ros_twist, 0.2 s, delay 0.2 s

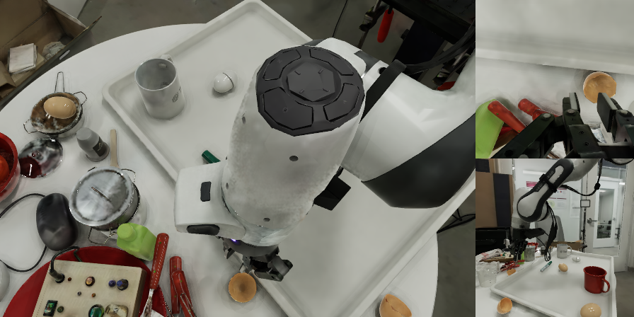R 779 77 92, 18 1 -98, -8 100 -1, 26. Camera 841 148 596, -30 -34 -89, -74 67 0

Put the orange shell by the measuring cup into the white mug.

twist: {linear: {x: -0.002, y: 0.003, z: 0.000}, angular: {x: -0.01, y: 0.02, z: 0.00}}
gripper: {position: 0.026}
